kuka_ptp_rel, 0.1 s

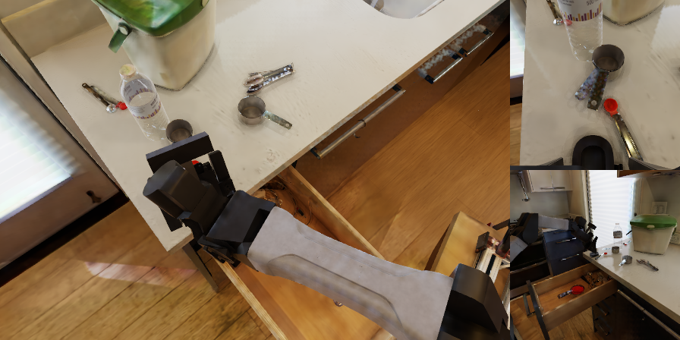R joints 20 149 132 -29 25 24, 612 168 41, 74 -17 -65, -23 -97 0, 74. Camera 370 238 615, 34 -30 -89, -64 -77 1

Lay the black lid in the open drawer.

PTP_REL {A1 0.05, A2 0.30, A3 0.57, A4 -0.40, A5 0.15, A6 -0.02}
